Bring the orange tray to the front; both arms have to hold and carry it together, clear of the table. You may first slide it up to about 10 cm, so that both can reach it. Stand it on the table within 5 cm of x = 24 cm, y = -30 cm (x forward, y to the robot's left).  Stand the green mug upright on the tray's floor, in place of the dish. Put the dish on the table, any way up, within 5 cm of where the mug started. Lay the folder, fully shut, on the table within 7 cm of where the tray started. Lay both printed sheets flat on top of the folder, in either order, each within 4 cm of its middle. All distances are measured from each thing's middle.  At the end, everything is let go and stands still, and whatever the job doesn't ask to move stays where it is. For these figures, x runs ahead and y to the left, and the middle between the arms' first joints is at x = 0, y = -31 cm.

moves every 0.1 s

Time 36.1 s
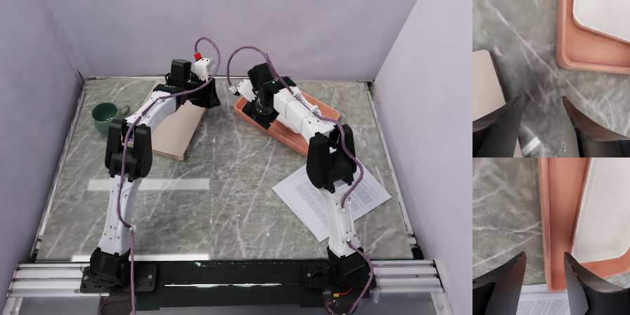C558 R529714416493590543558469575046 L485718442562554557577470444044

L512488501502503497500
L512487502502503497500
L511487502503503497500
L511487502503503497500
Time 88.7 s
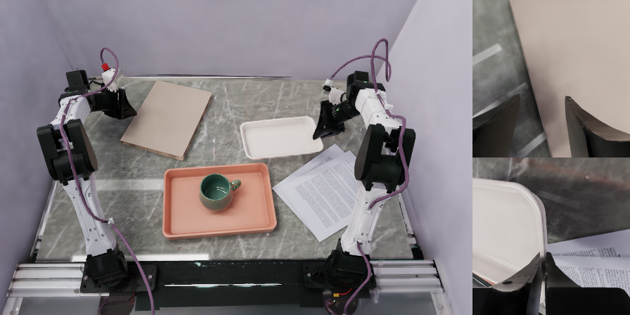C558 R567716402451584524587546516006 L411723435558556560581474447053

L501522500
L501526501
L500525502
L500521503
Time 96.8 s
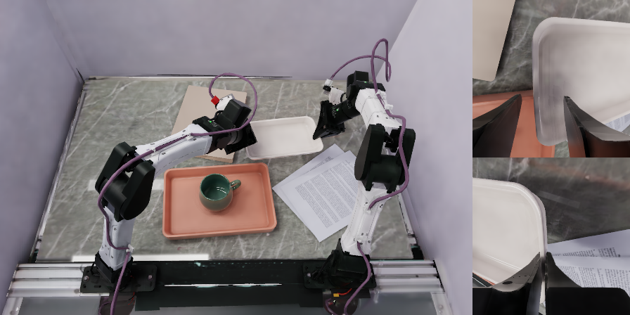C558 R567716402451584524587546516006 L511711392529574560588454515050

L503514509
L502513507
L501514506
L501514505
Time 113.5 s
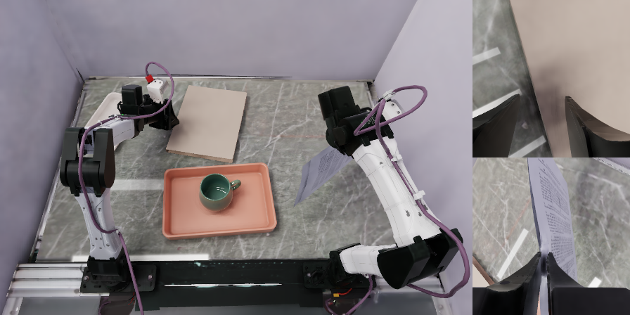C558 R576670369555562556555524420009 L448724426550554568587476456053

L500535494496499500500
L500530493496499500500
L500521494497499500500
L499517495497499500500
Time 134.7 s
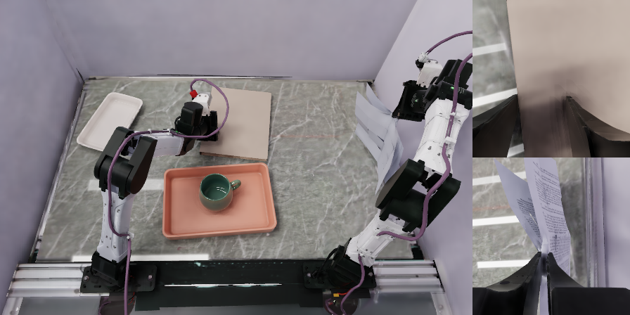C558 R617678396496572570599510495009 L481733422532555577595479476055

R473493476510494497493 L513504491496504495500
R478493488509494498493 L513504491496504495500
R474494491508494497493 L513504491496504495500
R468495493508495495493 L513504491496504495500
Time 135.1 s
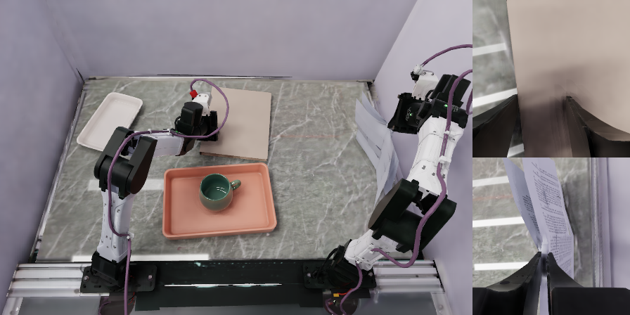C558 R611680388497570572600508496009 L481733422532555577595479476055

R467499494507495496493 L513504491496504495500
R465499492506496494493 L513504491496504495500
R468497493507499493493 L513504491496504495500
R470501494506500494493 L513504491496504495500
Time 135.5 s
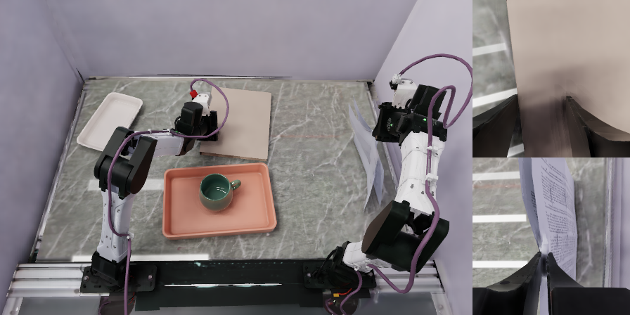C558 R599683383497569572600503502009 L481733422532555577595479476055

R467505494506500496493 L513504491496504495500
R469506496506501497493 L513504491496504495500
R468509497506502498493 L513504491496504495500
R466512498505502499493 L513504491496504495500
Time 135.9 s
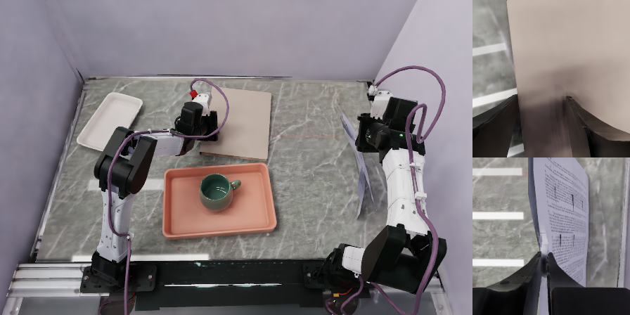C558 R588688378498569572600499503009 L481733422532555577595479476055

R466512499506502500493 L513504491496504495500
R467513499506503500493 L513504491496504495500
R468517500506503501493 L513504491496504495500
R469519502506503501493 L513504491496504495500
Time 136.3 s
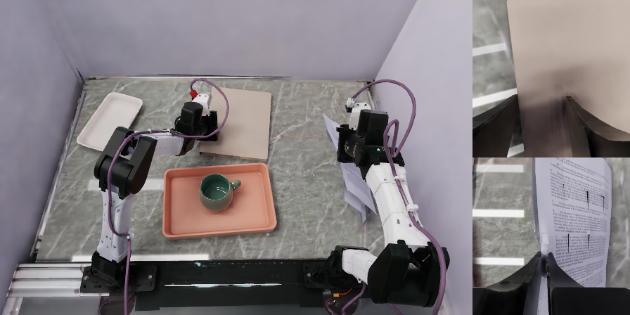C558 R577695375498570572600498504009 L481733422532555577595479476055

R471520504507503501493 L513504491496504495500
R471522505507504501493 L513504491496504495500
R471522506507504501493 L513504491496504495500
R472521507508504502493 L513504491496504495500
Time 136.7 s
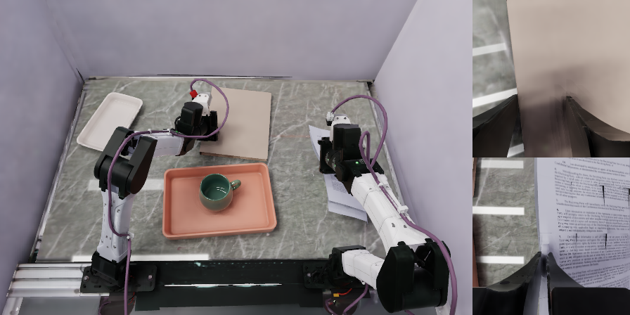C558 R567706372499570571600497505009 L481733422532555577595479476055

R475523509508504502493 L513504491496504495500
R477527510507504502493 L513504491496504495500
R479526511507504502493 L513504491496504495500
R479528511507503503493 L513504491496504495500
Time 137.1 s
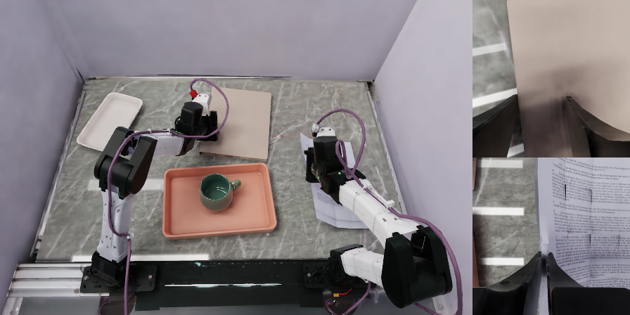C558 R561717371500570571600496504009 L481733422532555577595479476055

R479526512507503503493 L513504491496504495500
R480524512507503503493 L513504491496504495500
R484513513507502503493 L513504491496504495500
R487509512508502504493 L513504491496504495500
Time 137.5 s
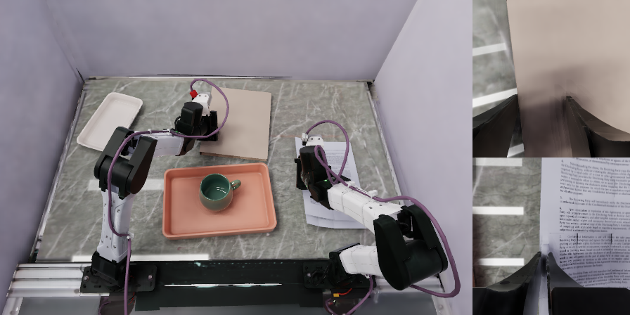C558 R556726371501570571600496503009 L481733422532555577595479476055

R489507512508502504493 L513504491496504495500
R489510510506502503493 L513504491496504495500
R490508508505501502493 L513504491496504495500
R491505508505501502493 L513504491496504495500
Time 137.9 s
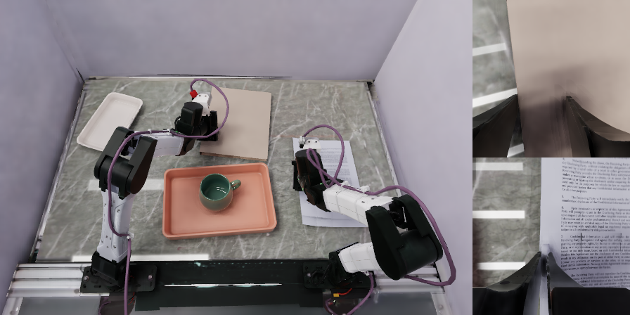C558 R555730372501568573600496502009 L481733422532555577595479476055

R492503508505501503493 L513504491496504495500
R492505507504501503493 L513504491496504495500
R492506506503500502493 L513504491496504495500
R492507505503500502493 L513504491496504495500
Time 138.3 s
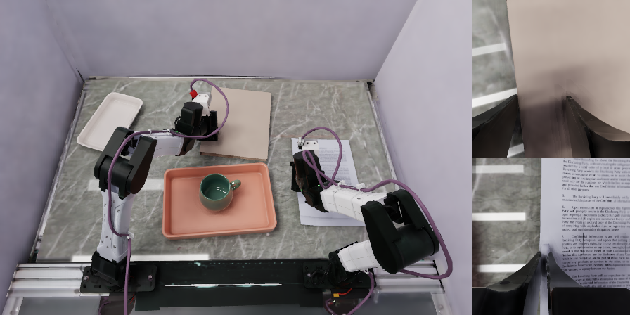C558 R554733372501568574600497502009 L481733422532555577595479476055

R492506505504500502493 L513504491496504495500
R493504505504500502493 L513504491496504495500
R494501505504500502493 L513504491496504495500
R495498505504500502493 L513504491496504495500
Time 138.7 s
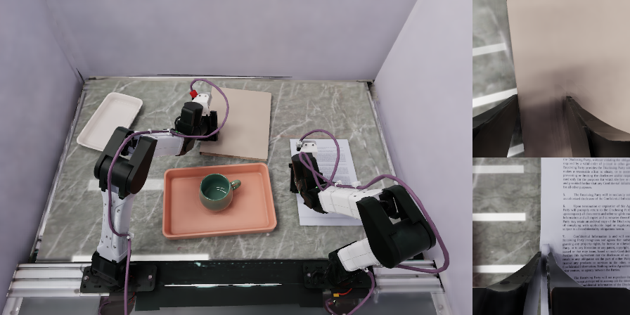C558 R553734372501567574600497502009 L481733422532555577595479476055

R495498505503500502493 L513504491496504495500
R495499504502500502493 L513504491496504495500
R495499504 L513504491496504495500
R496499503 L513504491496504495500
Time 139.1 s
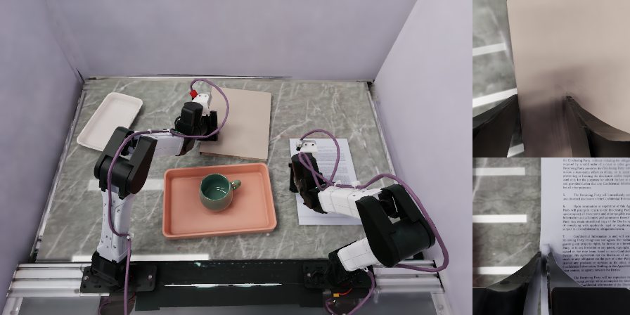C558 R553734373500566575600498502009 L481733422532555577595479476055

R497498503 L513504491496504495500
R498498502 L513504491496504495500
L513504491496504495500
L513504491496504495500
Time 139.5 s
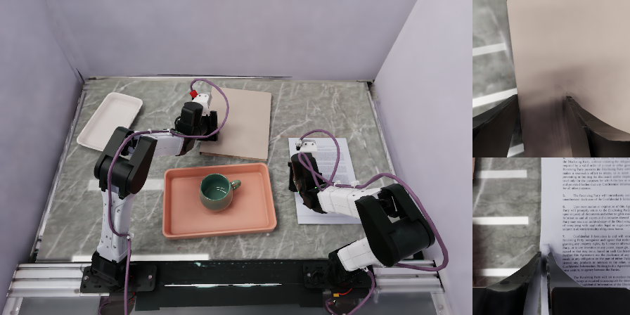C558 R552734374500566576600499502009 L481733422532555577595479476055

L513504491496504495500
L513504491496504495500
L513504491496504495500
R501485500 L513504491496504495500
R503470500500500501493 L513504491496504495500
R503464500 L513504491496504495500
R503453502501499503493 L513504491496504495500
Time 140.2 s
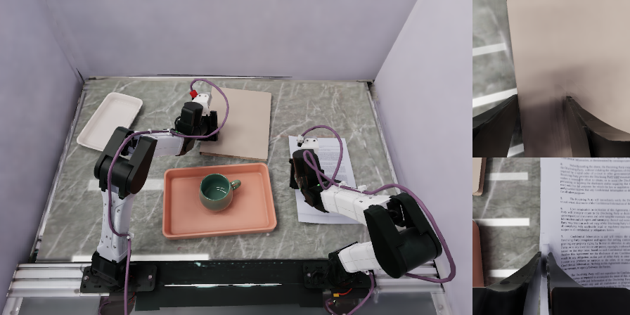C558 R552727374499564577600500502009 L481733422532555577595479476055

R505455499499498502493 L513504491496504495500
R507465495496498501493 L513504491496504495500
R510464494495497502493 L513504491496504495500
R512464493495496502493 L513504491496504495500
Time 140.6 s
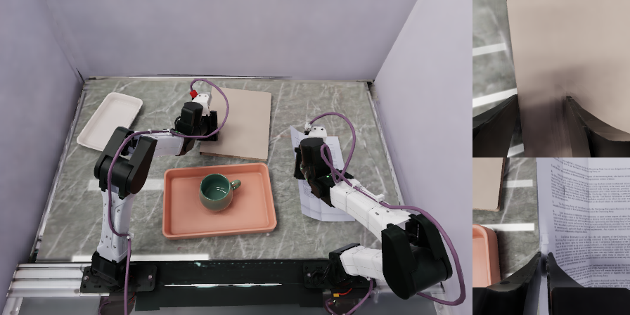C558 R553714375498563578600503500009 L481733422532555577595479476055

R514463493495495502493 L513504491496504495500
R514459493496494503493 L519504489495505494500
R515458492496493503493 L525504486494505492500
R516458491496493504493 L531503484493506491500
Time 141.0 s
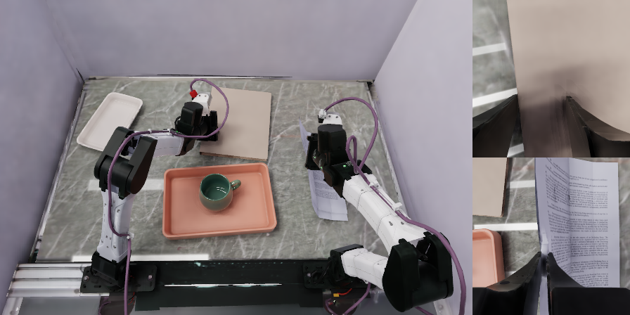C558 R559702376496563578600507500009 L481733422531555577595479477055

R518458492496492504493 L541503482493505491500
R518459493496491505493 L549503480494505492500
R519459494496491505493 L554503480495504492500
R520462496496490505493 L555503481495503493500
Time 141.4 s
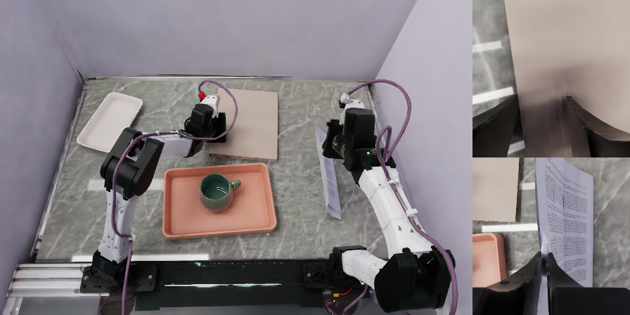C558 R568688377493562578599512500009 L489733420532556577595477477055

R500500500500500500493 L500500500500500500500
R500500500500500500493 L500500500
R494508497 L496501498
R505493499 L498502496
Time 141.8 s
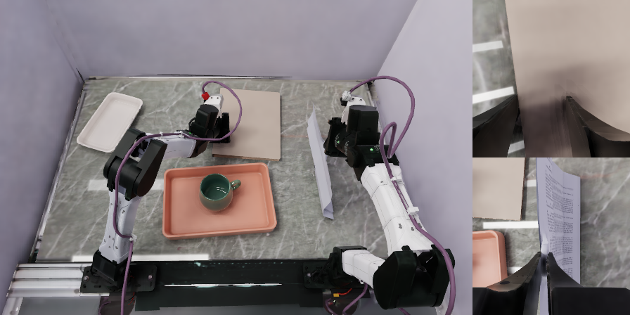C558 R567688377491564576599512501009 L491733420530556577595478479055

R506491501 L497502497
R503491501 L497502498
R502491501 L497502497
R502491501 L496502497
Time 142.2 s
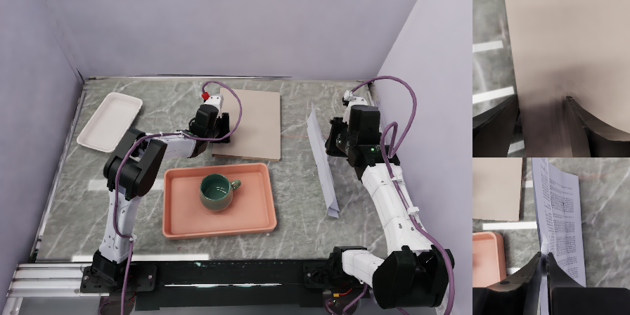C558 R568688378492564577599512500009 L491733420530556577595478479055

R502491500 L496502497
R501493500 L497502497
R500496499 L497502497
R499498498 L497502497
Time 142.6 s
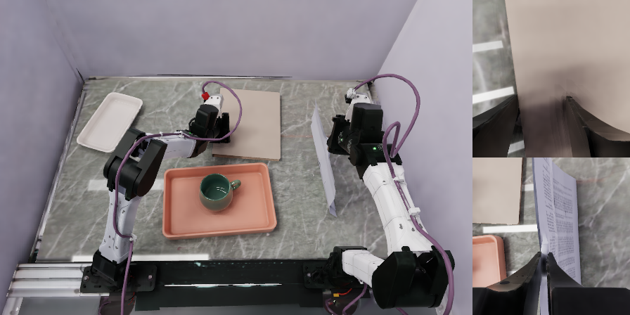C558 R569686378493562578599512500009 L491733420530556577595478479055

R499500498 L497502497
R499500498 L497502497
L497502497
L497502497
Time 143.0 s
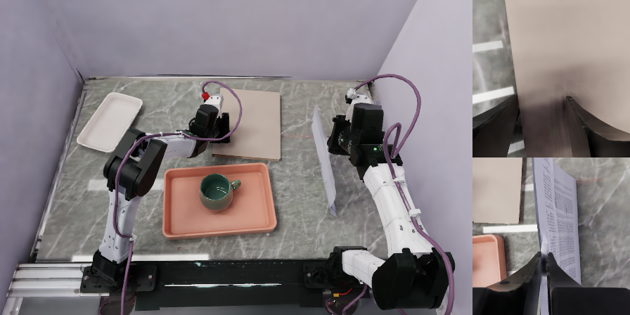C558 R569686378493562578599512500009 L491733420530556577595478479055

L497502497
L496502497
R505490503499496501493 L496501496498509498500
R512479505499494503493 L496501494497517497500
R518470509498491503493 L507501493497514497500
R518471511497489503493 L517501492497508497500
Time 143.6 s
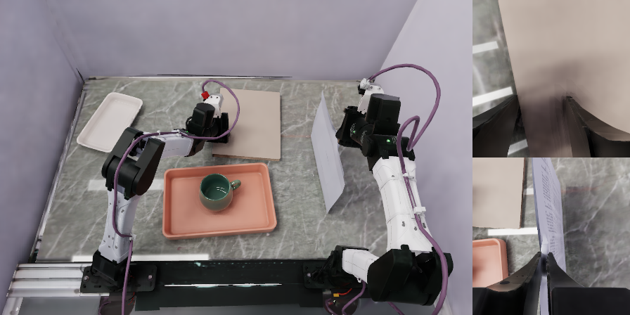C558 R575677380490560579599515501009 L491733420536556574593477472055

R514481514495486503493 L528500492498501497500
R512489517494485503493 L536499494499496498500
R511497523494486503493 L546499494499494497500
R510501528495486503493 L552501493498493496500
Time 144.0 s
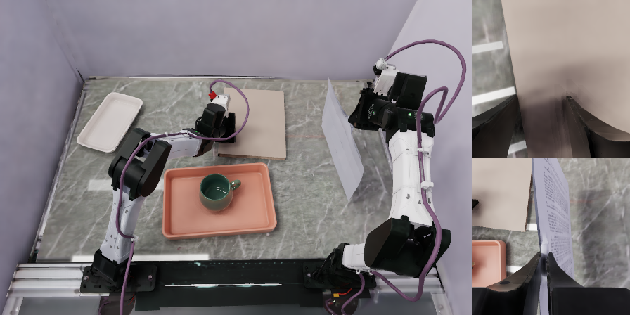C558 R581670388482562576598518509009 L497733420530556577595480477055

R509505531496487503493 L552501493498492495500
R509506533497489503493 L550501495497490494500
R509506534497490503493 L549501495497489494500
R509506535498491502493 L549502496497489493500
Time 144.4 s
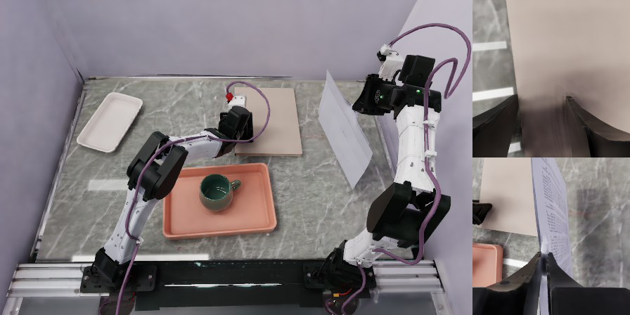C558 R586670399474563573596521516009 L510732420521555581597481488055

R511506536498492502493 L549502496497489494500
R511507535498492502493 L548501497497490493500
R512508535497492503493 L547502497496493494500
R512508534497492503493 L546502496496497493500
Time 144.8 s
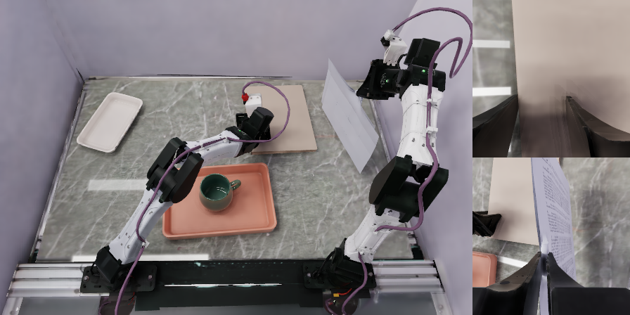C558 R591669412470562572595522520009 L522732422512555583598481499055

R511509534497492503493 L534502494496500493500
R510511532496492503493 L524502493496502493500
R504511519496493503493 L515491492496503493500
R500512507496495503493 L514479492497503493500
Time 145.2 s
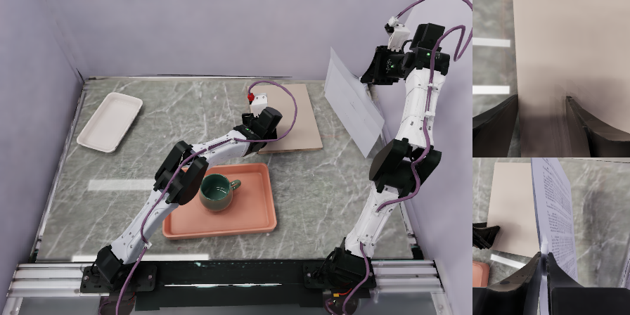C558 R596669423467562571594523524009 L526732422509555583598481502055

R495513495495496503493 L507469487497504493500
R495508495496497502493 L501462483498504493500
R496507497497497501493 L497458483499504493500
R497506498498497501493 L496454484500504492500
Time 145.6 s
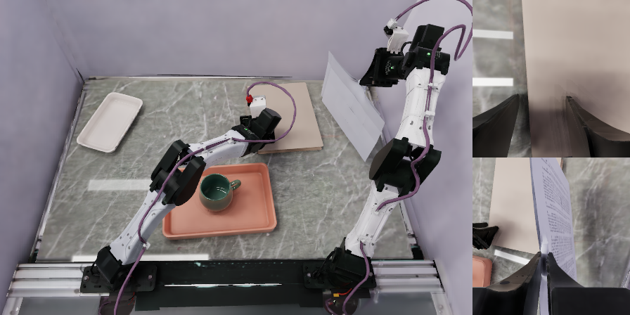C558 R595670421465563569594525525009 L523732416508560579599484502055

R497507500499497501493 L498452490502504491500
R498507501 L500450495504503489500
R499507501 L503448499506503488500
R500507501 L505446503507502487500
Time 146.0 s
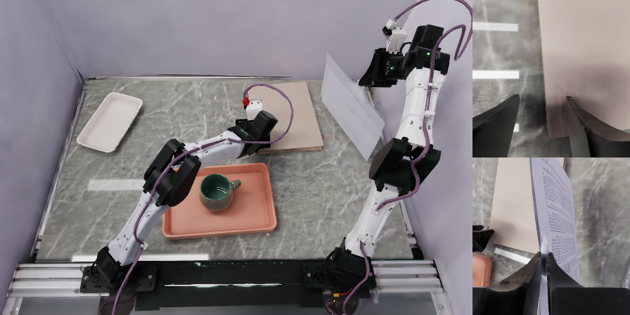C558 R594671421463563568593525527009 L519732411507564576599487501055

R500505500 L507444505508502487500
R500504500 L507442507509502486500
R500502500 L508440507509501486500
L508439508509501485500
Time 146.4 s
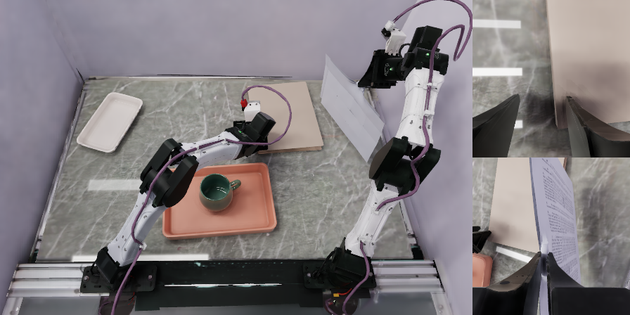C558 R594672421463564568593526527009 L517732409507566575599489501055

L511439511510501484500
L512439513511501484500
L514439514511501483500
L515439515511501483500
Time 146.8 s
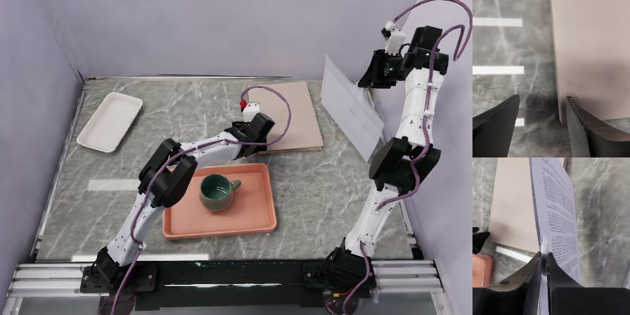C558 R594672421463564567593526527009 L516732408506566574599490501055

L515439516511501483500
L515439516511501483500
L515440516512500484500
L514446515511500485500
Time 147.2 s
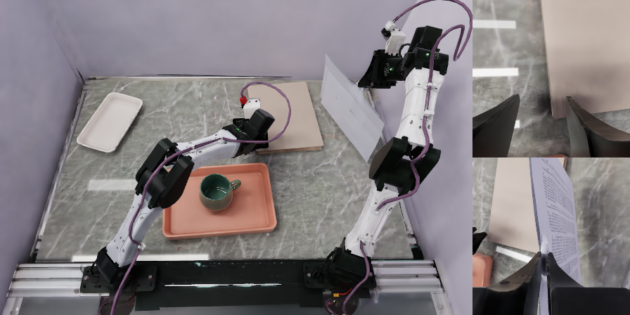C558 R594672421463564567593526527009 L518725408511564576599484499055

L511458514510499488500
L508475511507499492500
L504490509504499495500
L501500506
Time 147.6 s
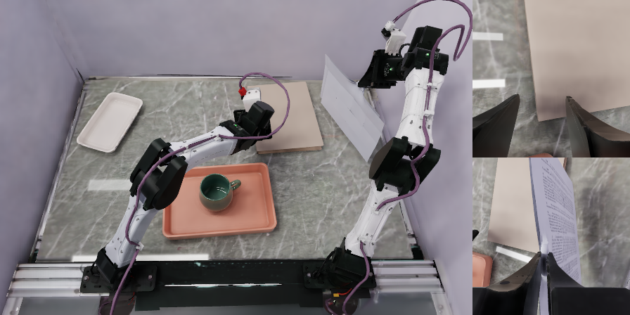C558 R594672421463564568593526527009 L520716411517557580597476497055

L500502503
L499504501
L500505499
L500506499
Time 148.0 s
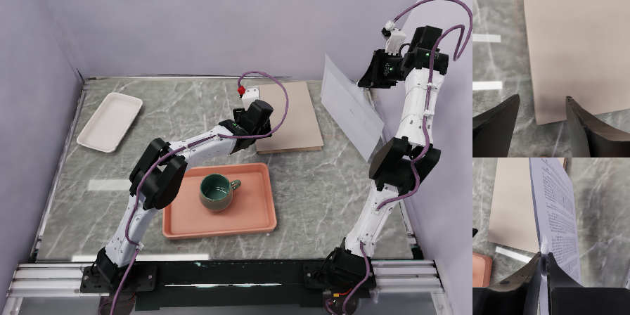C558 R594672421463563568593526527009 L520715412517556581597474498055

L500506498
L500506499
L500506499
L500506498
L500505499
R490504510500503496493 L490499492498502503500
R480508520501505493493 L481492486498504504500
R477510524501506491493 L477489483498505505500
R470508528503507490493 L474471484500507504500
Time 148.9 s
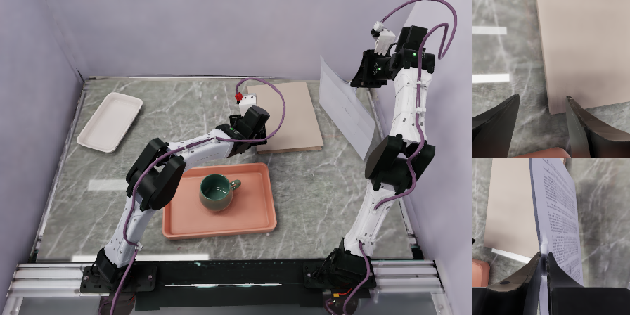C558 R588676425467566568594522525009 L516720407516561578598479497055

R472505531504509488493 L474456487502508502500
R481506530504510489493 L475457487502508502500
R481507531504511488493 L473463483501509503500
R480512533504511489493 L471470480500509505500
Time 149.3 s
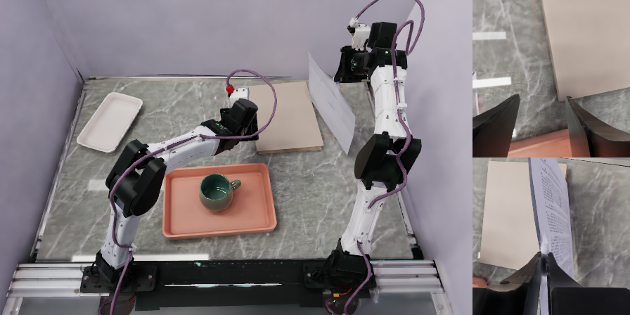C558 R579679433476567570597512522009 L509709404520560578597479490055

R482512531504511490493 L473478480499509506500
R478513527504510491493 L472477480499509506500
R476513523505510491493 L472474480499509506500
R479512519505509492493 L472477480498509506500
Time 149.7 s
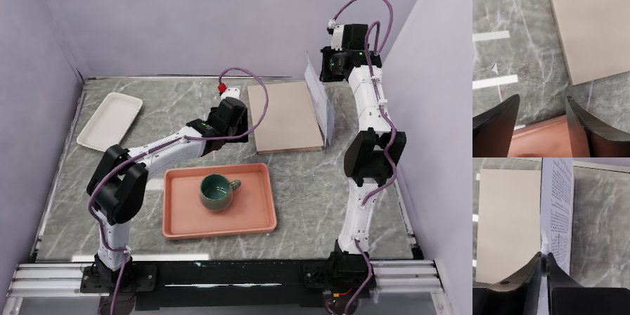C558 R571684438483568572598505518009 L502704400523561576597483485055

R476521513504508494493 L471476479498509506500
R476526508503506496493 L471477479498509506500
R477528505503506497493 L471480478498509507500
R475520503504505498493 L471480477498510507500
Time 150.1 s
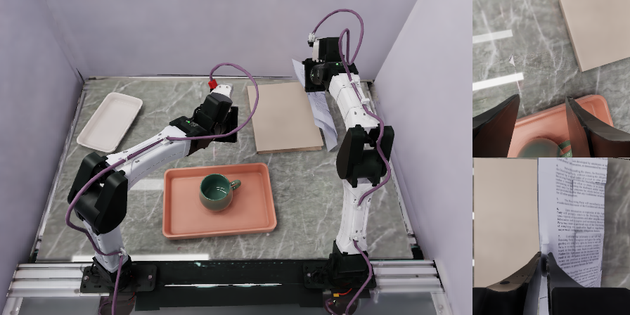C558 R560698439488571569599501516009 L494697395525563574597486478055

R472511504507505499493 L470480476498510507500
R472506505508505499493 L471481476497510507500
R471506504508504499493 L470481476497510507500
R470505504509504499493 L470482476497510507500
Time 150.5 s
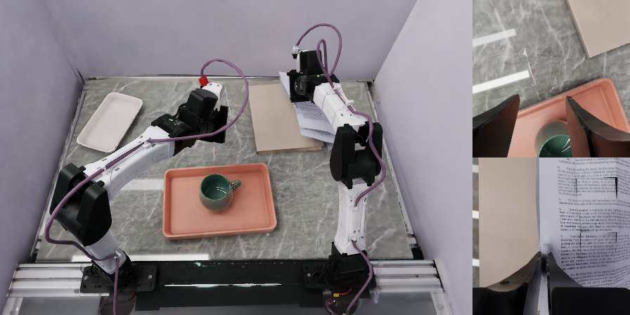C558 R550708438489571569599500516009 L486690390528564572595490472055

R472505505509505500493 L471484476497510507500
R471509504508505500493 L479490480497508506500
R470510505507505500493 L487496485497506504500
R472512505507505500493 L494501489497504503500
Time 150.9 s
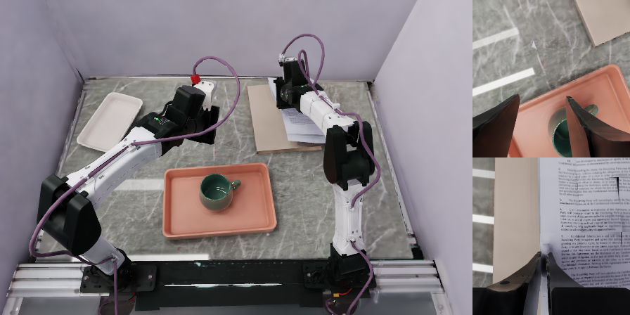C558 R540713437488569572599500516009 L481686386529566570594493467055

R471520504505505499493 L496503492498503503500
R471529503503505499493 L496502494499502502500
R472534502502505499493 L496501494499502502500
R471535501502504499493 L496500495
